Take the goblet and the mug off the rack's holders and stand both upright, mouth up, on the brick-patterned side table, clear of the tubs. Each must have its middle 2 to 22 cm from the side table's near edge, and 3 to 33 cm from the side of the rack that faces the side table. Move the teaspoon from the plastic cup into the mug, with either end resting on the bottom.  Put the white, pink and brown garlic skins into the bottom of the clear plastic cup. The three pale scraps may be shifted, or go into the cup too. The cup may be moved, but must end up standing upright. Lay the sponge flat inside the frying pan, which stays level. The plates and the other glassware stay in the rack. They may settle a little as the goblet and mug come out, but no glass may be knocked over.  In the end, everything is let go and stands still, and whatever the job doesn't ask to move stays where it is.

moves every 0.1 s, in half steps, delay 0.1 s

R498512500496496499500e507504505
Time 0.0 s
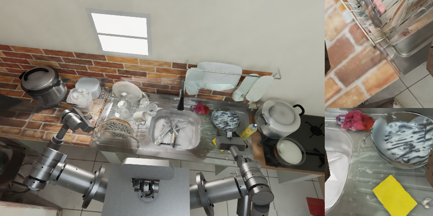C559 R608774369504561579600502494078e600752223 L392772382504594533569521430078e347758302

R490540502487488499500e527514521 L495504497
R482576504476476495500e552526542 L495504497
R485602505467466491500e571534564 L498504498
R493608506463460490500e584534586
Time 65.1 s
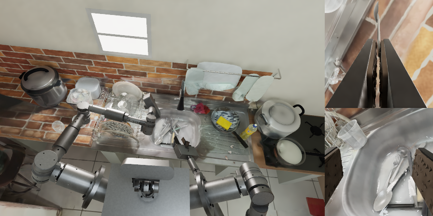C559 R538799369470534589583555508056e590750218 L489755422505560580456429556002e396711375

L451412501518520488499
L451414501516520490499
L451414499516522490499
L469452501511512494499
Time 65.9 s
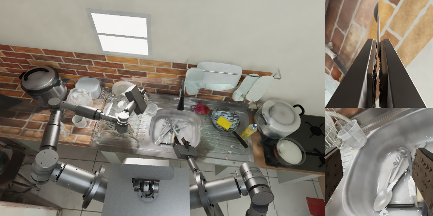C559 R538799369470534589583555508056e590750218 L478733422525546585458425552002e368704374

L466508503494492499499e478504493
L380528506479476498499e426512471
L286550496465458499499e370516440
L232556471458448503499e344508414
L233544440461450507499e347494399
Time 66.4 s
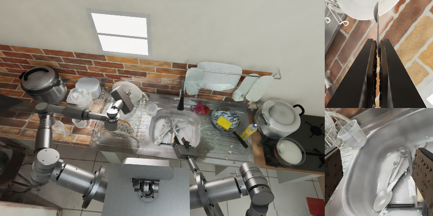C559 R538799369470534589583555508056e590750218 L439743419503565576444438555002e349705364

L281528427469460507499e377482404
L363514446481476506499e424482435
L448504477493490504499e472492473
L490502494
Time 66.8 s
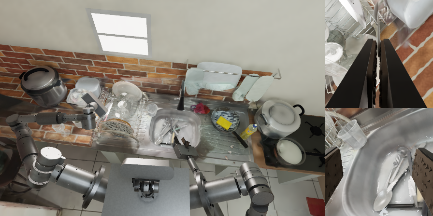C559 R538799369470534589583555508056e590750218 L408747409486576564436444552002e330703350

hold
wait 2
L476510501495490497499e489502488
L416540498485462487499e469506462
L356568487475432479499e449508434
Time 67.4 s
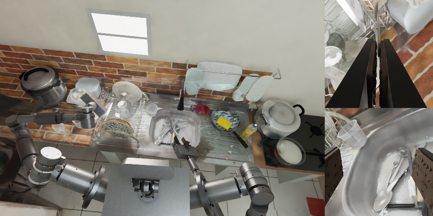C559 R538799369470534589583555508056e590750218 L400750409482580558427450546002e326704345

L328576470471418478499e444502420
L342564459473422481499e453498424
L396538465483448489499e471496451
L460514484493482497499e489498480
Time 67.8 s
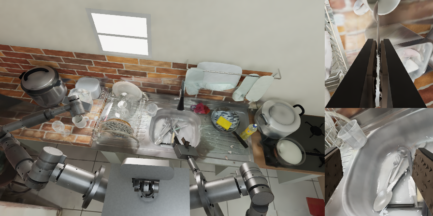C559 R538799369470534589583555508056e590750218 L369763402470591529406467508002e318704333

L493504497
hold
hold
hold
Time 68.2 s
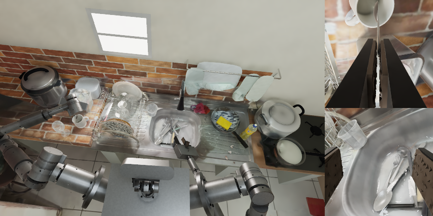C559 R538799369470534589583555508056e590750218 L368763401470591528406467507002e317705329

hold
L493546506500498500499e500514490
L480634511e500540471
L475654499e501544465
L486580491e499522478
L497518495
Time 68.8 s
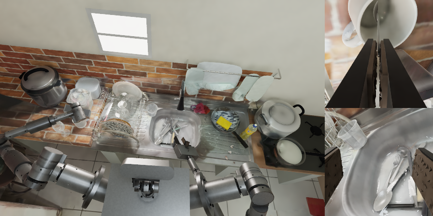C559 R538799369470534589583555508056e590750218 L365786402470591528406467507002e317710326

hold
hold
hold
L502500500500502500540
L500500500500502500540
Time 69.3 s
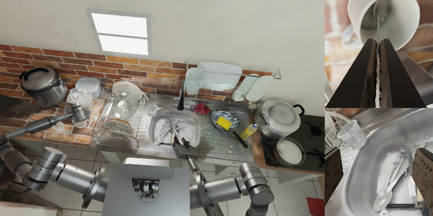C559 R538799369470534589583555508056e590750218 L365787403470591528406467507010e317711326

L500500500500500500526
hold
hold
hold
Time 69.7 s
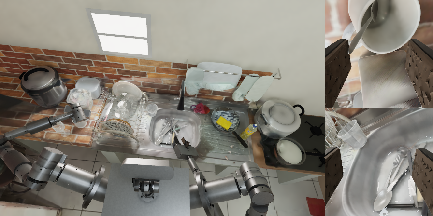C559 R538799369470534589583555508056e590750218 L365786403470591528406467507043e317710326

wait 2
L502486498
L505470495
L507452486498502500500
L507438478
L498438453492510502500
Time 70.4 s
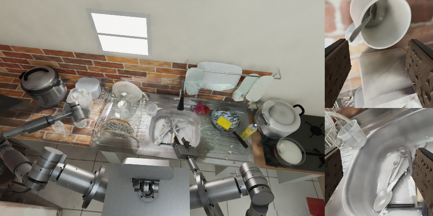C559 R538799369470534589583555508056e590750218 L366777399470591527406467508043e315706325

L491440430484516503500
L484440418482518504500
L483442412480522504500
L480444408479522505500
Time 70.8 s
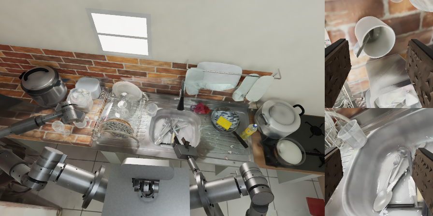C559 R538799369470534589583555508056e590750218 L364764383472594520410467527043e310696320

L480444408479520505500
L486468448489510505500
L495492487
L500500500
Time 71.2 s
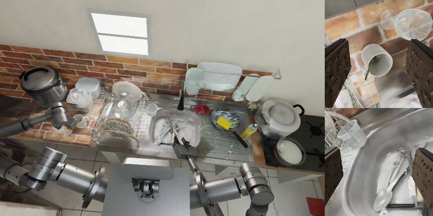C559 R538799369470534589583555508056e591750219 L361756371470594514413467537043e307687313

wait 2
R497504507502498498500e502506508
R489512523503494495500e501520524
R479518546505490493500e500538547
R470526568507486486500e499552572
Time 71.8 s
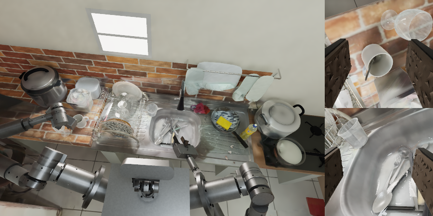C559 R535801374467533589585552512056e591755226 L361756371470594514413467537043e307687313

R462528588508482482500e498558595
R454526606510480479500e492560614
R449522620510480479500e486556630
R444514627508480480500e480546640
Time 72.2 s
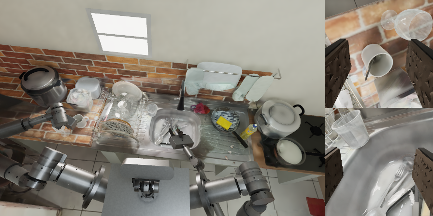C559 R526808396460533585589537527056e589766248 L361756371470594514413467537043e307687313

R439504632507480478500e475534645
R435494631506482480500e469520646
R432484621504484481500e463506639
R433476607502486483500e462494625
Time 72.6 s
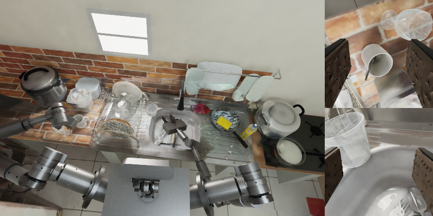C559 R514809423454538581589522540056e583771276 L361756371470594514413467537043e307687313

R436472592503488485500e464486608
R444472572501490487500e468484587
R458476550500492492500e475484563
R473482528501496496500e485490536
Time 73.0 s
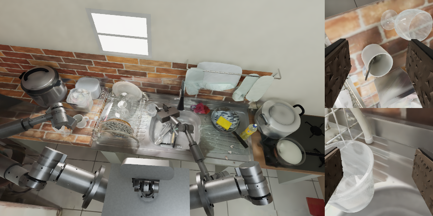C559 R503805438452541578587514546056e577769295 L361756371470594514413467537043e307687313

R490492510e495496513
hold
hold
hold
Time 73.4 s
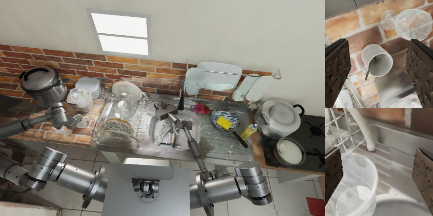C559 R501803440452541577587512548056e576768299 L361756371470594514413467537043e307687313

hold
R489512506e503498514
R469540519500498502500e505492540
R466556530e502484557
R484546528500502500500e500486547
R497520513e500494520
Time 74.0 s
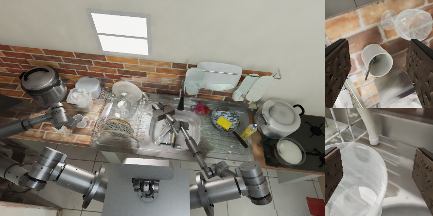C559 R496814445452542577587514547056e576766306 L361756371470594514413467537043e307687313

R499500504
hold
hold
hold
R500500500500500500460
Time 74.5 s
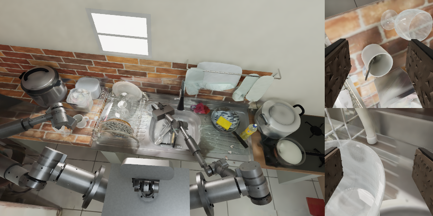C559 R496814445452542577587513547056e576765308 L361756371470594514413467537043e307687313

R500500500500500500460
R500500500500500500463
R500500500500500500480
R500500500500500500491
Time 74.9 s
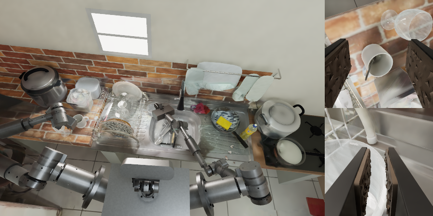C559 R496814445452542577587513547010e576765308 L361756371470594514413467537043e307687313

R500500500500500500491
R500500500500500500491
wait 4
R503490497
R509482494
R513468485500498502491
R515458474
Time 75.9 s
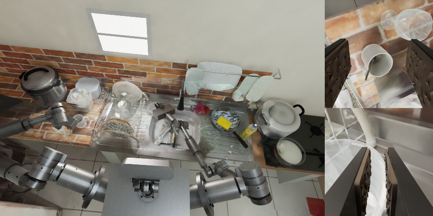C559 R497809444451541577587513548010e578767304 L361756371470594514413467537043e307687313

R520452451498494511491
R523450429498488521491
R526450423499486523491
R528452420498486521491
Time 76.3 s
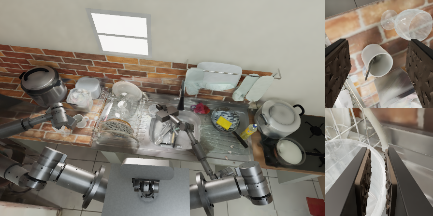C559 R500798433442536573582523553010e586770296 L361756371470594514413467537043e307687313

R525450419499486523491
R528450420497486523491
R528450420497486523491
R526448421499486523491
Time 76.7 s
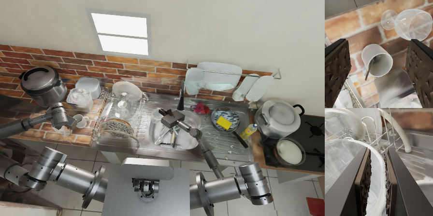C559 R506785413428523565568538562010e605771284 L361756371470594514413467537043e307687313

R525448419499486523491
R525448419497486523491
R517472455497492513491
R506496490
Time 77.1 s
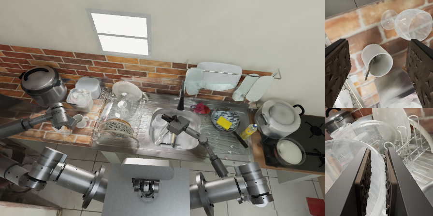C559 R510776399420514558557547568010e613770275 L361756371470594514413467537043e307687313

hold
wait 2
R522510505500502498491e502498491
R579538513500508492491e507496468
R653572516500516484491e513488436
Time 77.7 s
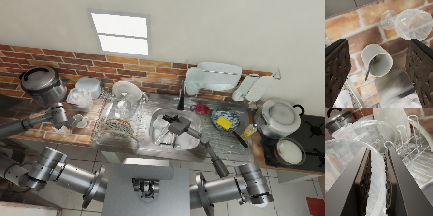C559 R517779400421515559559545567010e615769269 L361756371470594514413467537043e307687313

R718598503501522477491e516480413
R764610479500526471491e516472398
R783606446499524467491e516464394
R777588419499522466491e515458400
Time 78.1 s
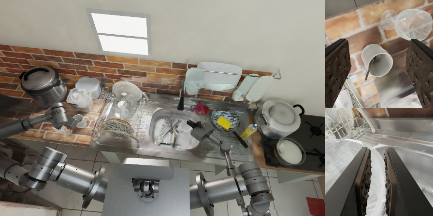C559 R563797397435528570575532557010e617765254 L361756371470594514413467537043e307687313

R748566407497518468491e511458412
R689542411498512474491e508464433
R613522438499508484491e503476458
R541508474499504494491e500490484
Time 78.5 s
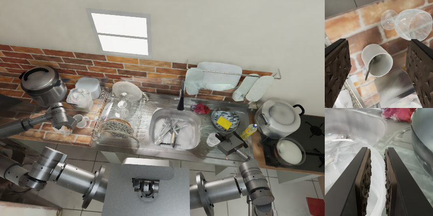C559 R611810380451541577587514548010e620757238 L361756371470594514413467537043e307687313

R505502497
hold
hold
hold
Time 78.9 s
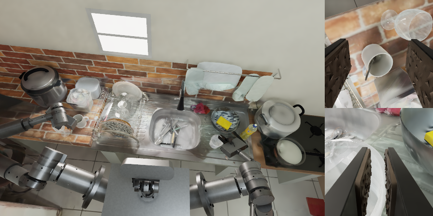C559 R613811378452542577587513547010e620756236 L361756371470594514413467537043e307687313

R500504500
R500506500
R500508500
R500508500
R500504500
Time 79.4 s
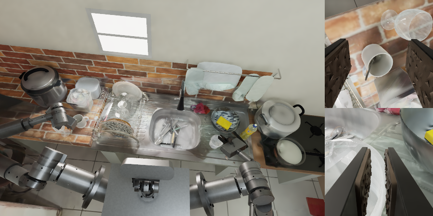C559 R613812378452542577587513547010e619756236 L361756371470594514413467537043e307687313

R500504500
R500506500
R500508500
R500508500
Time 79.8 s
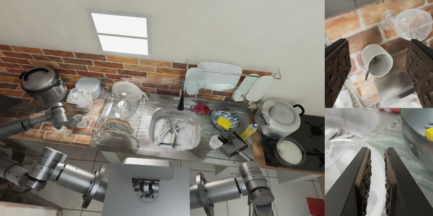C559 R614813378452542577587513547010e619757236 L361756371470594514413467537043e307687313

R498504500
R498504500
R500508500
R500508500
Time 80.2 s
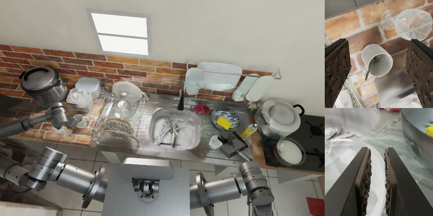C559 R613814378452542577587514547010e619757237 L361756371470594514413467537043e307687313

R500500500
R500500500
hold
hold
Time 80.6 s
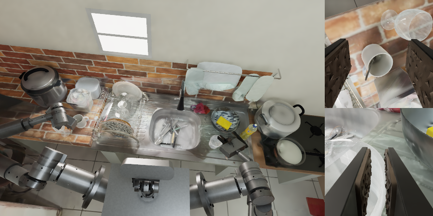C559 R613814378452541577587514547010e618757237 L361756371470594514413467537043e307687313

R500502500500500500534
R500502500500500500534
R500500500500500500519
hold
hold
